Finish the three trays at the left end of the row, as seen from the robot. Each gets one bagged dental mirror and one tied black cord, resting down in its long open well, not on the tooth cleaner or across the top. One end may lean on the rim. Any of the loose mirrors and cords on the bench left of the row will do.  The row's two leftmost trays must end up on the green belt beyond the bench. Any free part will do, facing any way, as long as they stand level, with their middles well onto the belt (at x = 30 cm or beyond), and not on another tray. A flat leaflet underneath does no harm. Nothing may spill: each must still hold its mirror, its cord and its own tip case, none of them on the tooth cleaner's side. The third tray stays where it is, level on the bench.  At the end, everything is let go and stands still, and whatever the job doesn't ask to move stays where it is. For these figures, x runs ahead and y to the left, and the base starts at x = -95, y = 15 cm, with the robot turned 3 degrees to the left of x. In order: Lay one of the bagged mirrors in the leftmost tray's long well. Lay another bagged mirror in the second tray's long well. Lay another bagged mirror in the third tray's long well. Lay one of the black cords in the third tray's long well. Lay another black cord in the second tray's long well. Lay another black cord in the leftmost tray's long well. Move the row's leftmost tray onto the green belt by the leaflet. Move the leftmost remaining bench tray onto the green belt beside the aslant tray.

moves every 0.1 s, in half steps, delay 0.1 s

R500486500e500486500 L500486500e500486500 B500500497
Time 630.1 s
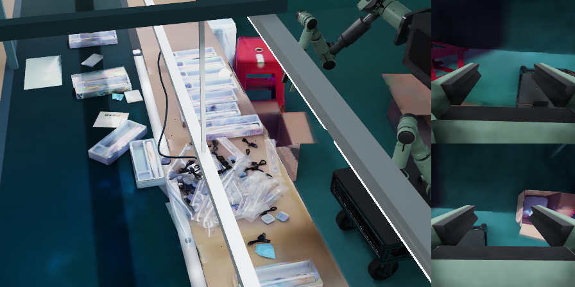C537 R587839805475596492471501596077e642820841 L650836591498600501471499596077e697812587 E500532

R496470499e500472500 L502472492e501472498
R494464498e508462502 L500466492e506462502
R498462499e510458503 L500462494e506458500
R498462499e504460501 L502462494e502460499
R496462499e500462500 L502462492e501462498
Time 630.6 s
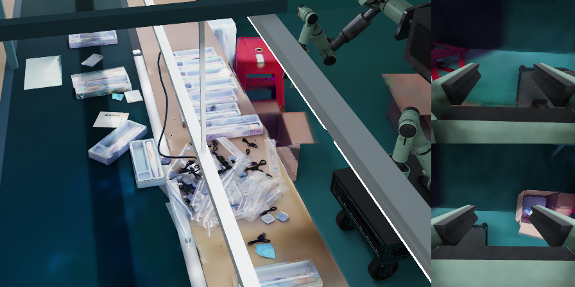C537 R588833805475597492471501596077e641814841 L650829592498600501472499596077e697806587 E500532

R496462499e500464500 L502464492e501462498
R496464499e508460502 L500464492e506460500
R497460497e508458500 L500462492e506458500
R498462499e504460501 L502462492e504460499
R496464499e510460501 L500464494e506460502
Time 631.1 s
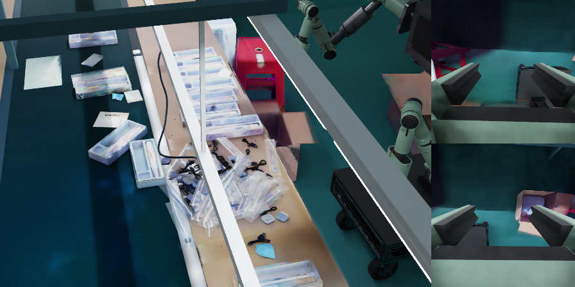C537 R588824805476597492471501596077e641806841 L650820592498600501472498596077e696797587 E500532

R496462499e510456501 L502462494e508458502
R497462497e506460502 L502464492e506460500
R497462497e500462500 L502464492e502462499
R496464499e508460500 L500464492e506460502
R498462499e510458501 L502462492e506458502
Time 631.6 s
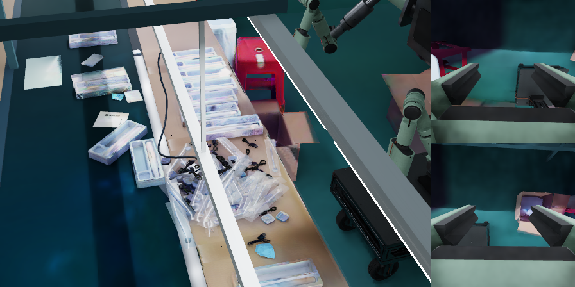C537 R588815805476597492472501596077e640797841 L650811592498600501472499596077e696789587 E500532

R498462499e504460501 L502462494e504460499
R496462499e499462502 L502464494e501462498
R496462499e499462502 L502464492e501462498
R494462498e506460500 L500464492e506460500
R496460499e508458500 L500462492e506458500
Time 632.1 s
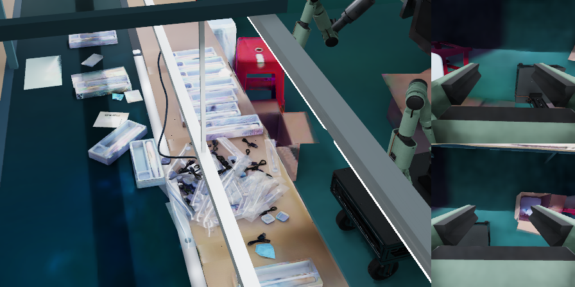C537 R588806805475597492472501596077e641788841 L650803592498600501472499596077e696780587 E500532

R498462499e504460501 L502462492e502460499
R496464499e510460503 L500464494e506460502
R497462497e510456501 L502464494e508458502
R499470498e506466502 L502470492e506468500
R498484499e502484501 L502484492e502484499
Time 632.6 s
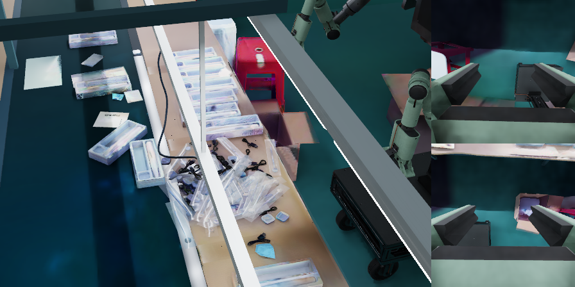C537 R588798805475597492472501596077e641779841 L650794592498600501472499596077e696771587 E500532

R496494501e504494501 L502496492e504494499
R496496499e506494502 L502498492e506494500
R497498497e506496500 L502498492e506494500
Re508496500 L500500492e506496500
R496498499 L499500496
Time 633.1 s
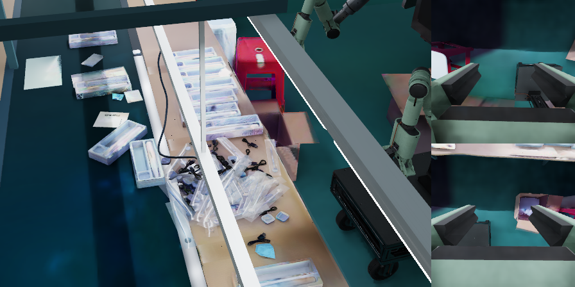C537 R588797805476597492472501596077e641778841 L650793592498600501472499596077e696770587 E500532

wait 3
B505500500
B510501500
B515501500
B519501500
B520501500
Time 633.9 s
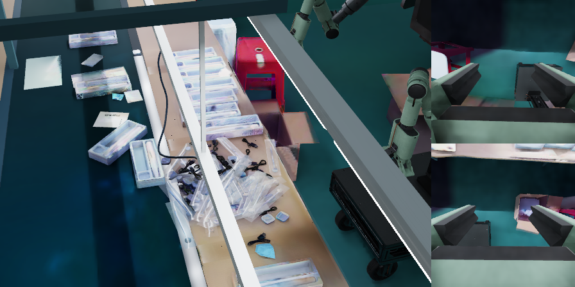C537 R586797805475597492472501596077e639778840 L648793591498600501472499596077e694770586 E500532

B520502500
B520502500
B520502500
B520502500
B520502500
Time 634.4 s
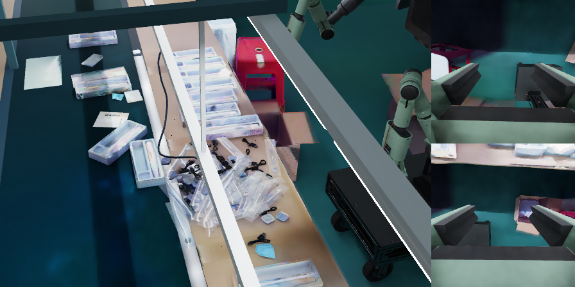C537 R580797803475597492472501596077e633778838 L642793589498600501472499596077e689770584 E500532

B520502500
B520503500
B520503500
B520503500
B520502500
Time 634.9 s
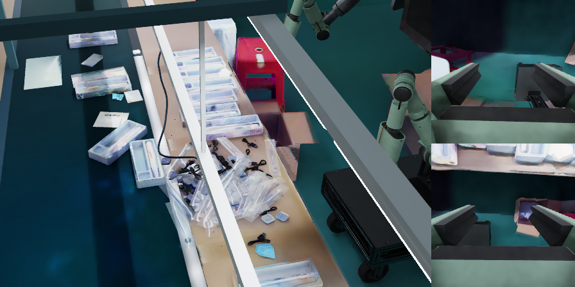C537 R574797801475597492472501596077e628778836 L637793587498600501471499596077e683770582 E500532

B520502500
B520502500
B520502500
B520502500
B520502500
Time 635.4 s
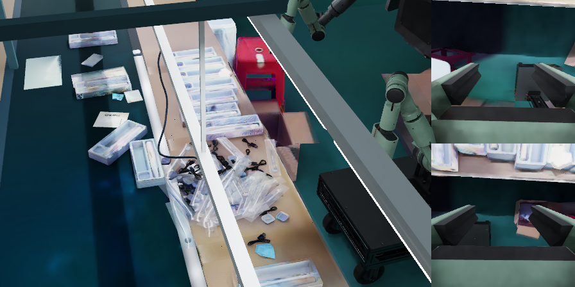C537 R568797799475597492472501596077e622778834 L631793585498600501471499596077e677770580 E500532

B520503500
B520503500
B520503500
B520502500
B520502500
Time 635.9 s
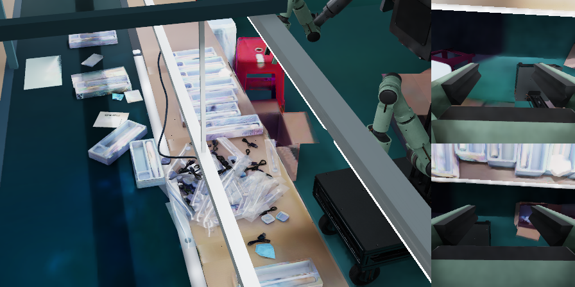C537 R563797797475597492472501596077e616778832 L625793583498600501471499596077e671770578 E500532

B520502500
B520502500
B520502500
B520503500
B520503500
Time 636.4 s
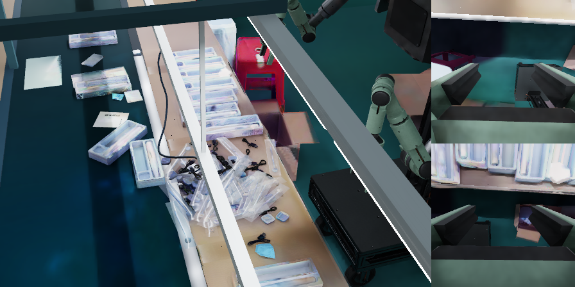C537 R557797795475597492472501596077e610778830 L619793581498600501471499596077e665770576 E500532

B520503500
B520502500
B520502500
B520502500
B520502500
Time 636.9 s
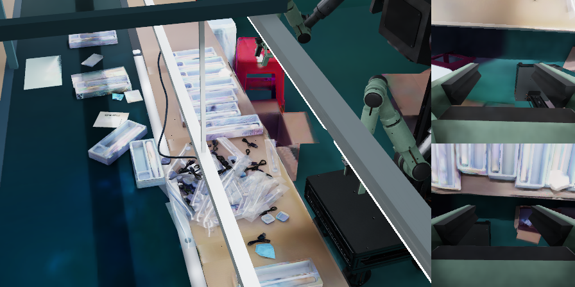C537 R551797793475597492472501596077e604778828 L613793579498600501471499596077e660770574 E500532

B520502500
B520503500
B520503500
B520503500
B520502500
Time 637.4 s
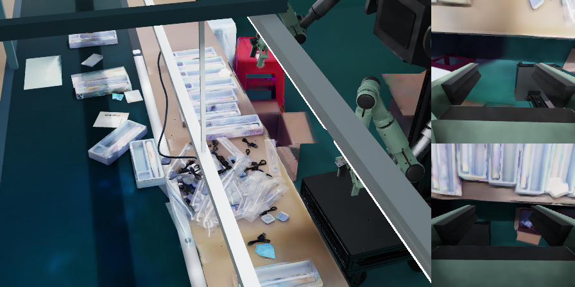C537 R545797791475597492472501596077e599778826 L608793577498600501471499596077e654770572 E500532

B520502500
B520502500
B520502500
B520502500
B520502500
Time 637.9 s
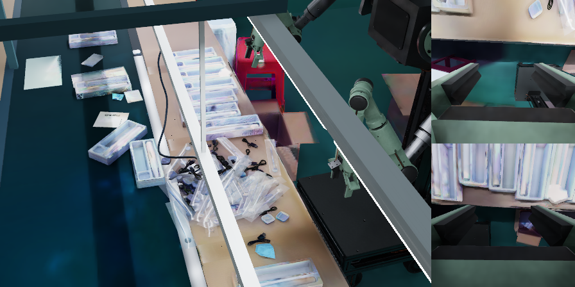C537 R539797789475597492472501596077e593778824 L602793575498600501471499596077e648770570 E500532

B520503500
B520503500
B520503500
B520502500
B520502500
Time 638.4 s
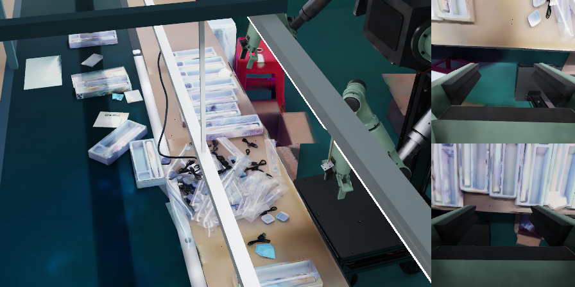C537 R534797787475597492472501596077e587778822 L596793573498600501471499596077e642770568 E500532

B520502500
B520502500
B520503500
B520503500
B520503500
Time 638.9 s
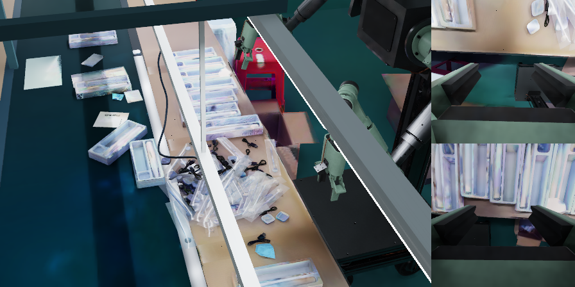C537 R528797785475597492472501596077e581778820 L590793571498600501471499596077e637770566 E500532

B520502500
B520502500
B520502500
B520502500
B520502500
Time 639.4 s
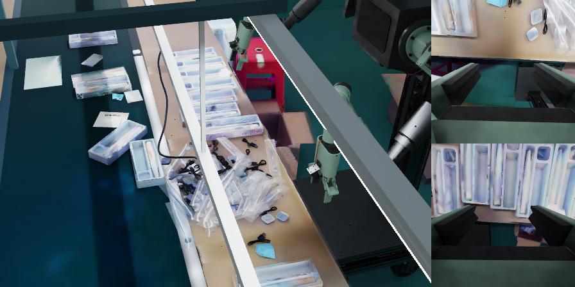C537 R522797783475597492472501596077e576778818 L585793569498600501471499596077e631770564 E500532

B520502500
B520503500
B520503500
B520503500
B520502500
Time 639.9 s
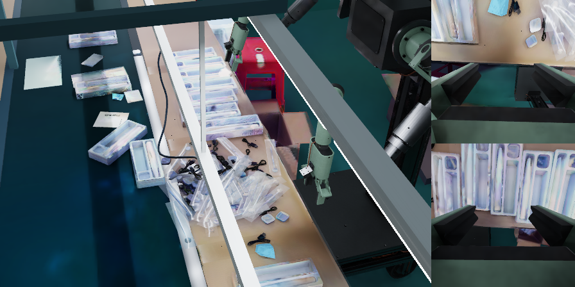C537 R516797781475597492472501596077e570778816 L579793567498600501471499596077e625770562 E500532

B520502500
B520502500
B520502500
B520503500
B520503500
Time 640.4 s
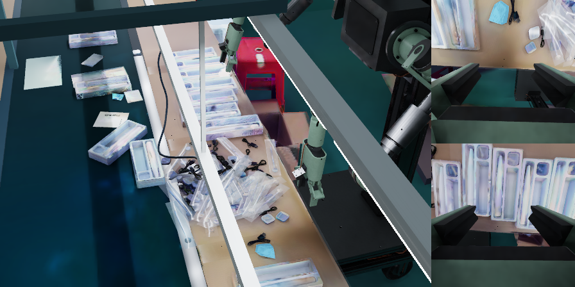C537 R510797779475597492472501596077e564778814 L573793565498600501471499596077e619770560 E500532

B520503500
B520502500
B520502500
B520502500
B520502500
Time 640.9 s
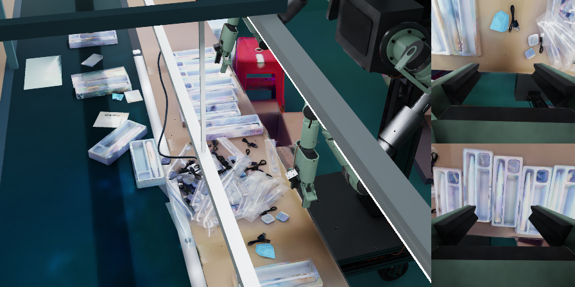C537 R505797777475597492472501596077e558778812 L567793563498600501471499596077e613770558 E500532

B520502500
B520502500
B515502500
B510502500
B506502500
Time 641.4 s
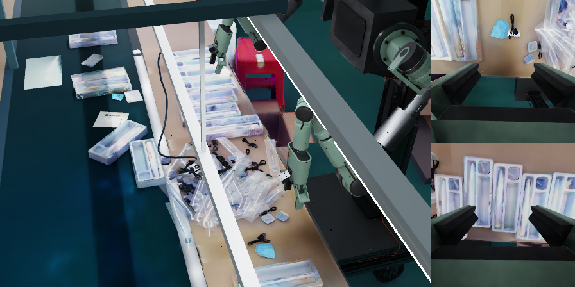C537 R499797775475597492472501596077e553778811 L562793561498600501471499596077e608770556 E500532

hold
hold
hold
hold
E425611
E425611
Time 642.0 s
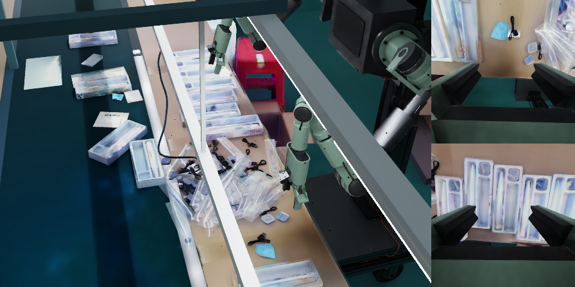C537 R498797775475597492472501596077e552778810 L561793561498600501471499596077e607770556 E499534

E467569
E497518
hold
hold
R504504482500508498472
R509508466500516496472
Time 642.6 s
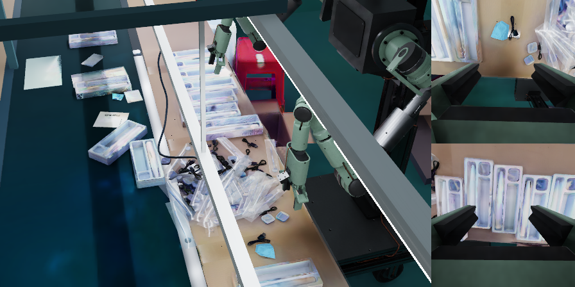C537 R498797774475597492473501596074e552779808 L561793561498600501472499596077e607770556 E485554

R517518426502530494479
R524528394502544492500
R528532374500548490506
R528532372500550488500e514498372
R530532370498550488500e522492376
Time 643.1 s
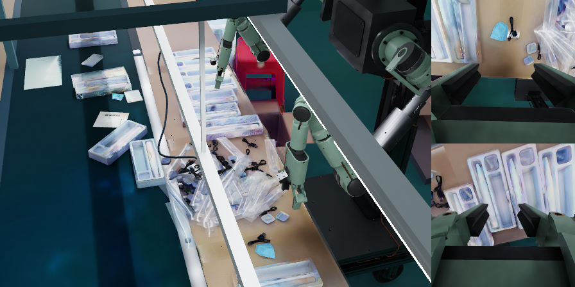C537 R504804752481598501510500599047e554780785 L560793561498600501472499596077e606770556 E485554

R530530370498550490500
R530532370496552490500
R530532368494550490500
R530532370494550490500
R530530370492552490500e521466420
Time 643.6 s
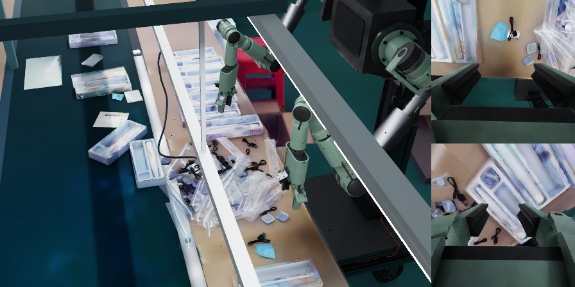C537 R512813719493600505556500583047e562776755 L560793561498600501472499596077e606770556 E485554

R530530374492550492500e511468438
R526528380492546492500
R521520410494532494500
R515512444496518498500
R506504474498508500500e488498504
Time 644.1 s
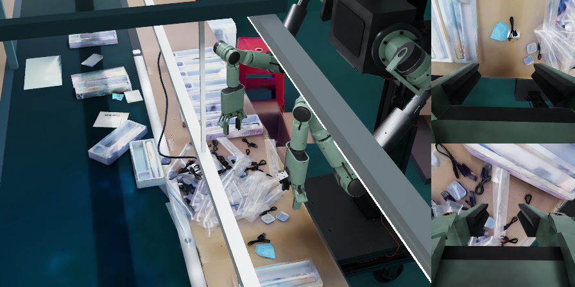C537 R518820691501600501584499554047e567768738 L560793561498600501472499596077e607770556 E485554

R502500494e480502514
hold
hold
hold
hold
R494510506500500500490
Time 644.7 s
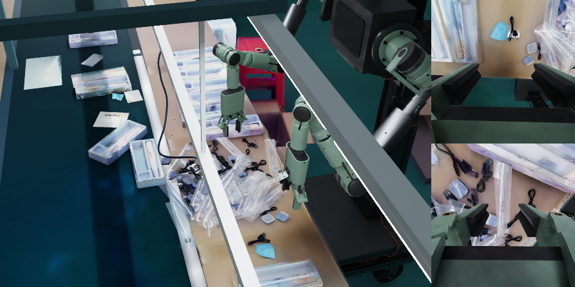C537 R518820689501600500586499552047e565769740 L560793561498600501472499596077e607770556 E485554

R490520514500500500490
R488542518500500500491
R490562520e479524550
R496566512e477522550
R496562508
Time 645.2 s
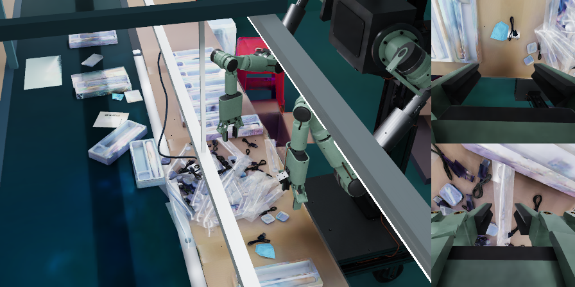C537 R516830692500600500586500552036e564772745 L560793561498600501472499596077e607770556 E485554

R500544500
R500530500
R500516500e484504520
R502508500e478502522
R498504502
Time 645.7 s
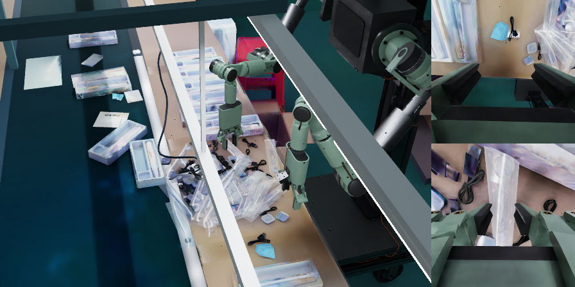C537 R516839692501600500586499552036e563774750 L560793561498600501472499596077e607770556 E485554

hold
hold
hold
R500500500500500500464
R500500500500500500464
